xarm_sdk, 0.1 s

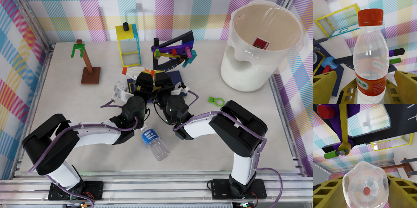R 382 3 208, 92 37 9, -1 26 -96, 53. L 362 50 210, 99 -10 -7, 4 -27 96, 90. Camera -166 -6 948, 50 1 -87, -1 -100 -1
right.set_servo_cartesian([382.4, 3.3, 207.9, -84.8, 14.4, -66.8])
right.set_gripper_position(484)
left.set_servo_cartesian([361.8, 49.8, 210.2, 94.4, -15.3, 82.9])
left.set_gripper_position(820)

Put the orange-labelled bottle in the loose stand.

right.set_servo_cartesian([382.4, 3.4, 205.9, -85.3, 14.1, -67.2])
right.set_gripper_position(421)
left.set_servo_cartesian([376.6, 51.5, 220.9, 92.2, -13.4, 83.6])
left.set_gripper_position(830)
